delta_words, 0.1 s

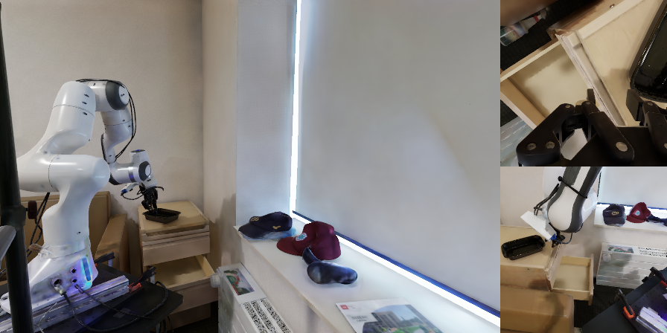R -532 414 1318, 7 95 30, 8 -30 95, 41. Camera 531, 0 13 99, 100 -1 0

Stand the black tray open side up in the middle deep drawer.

R left 48 down 4 away 76 tipaway 3 cw 16 tipleft 1 close 7
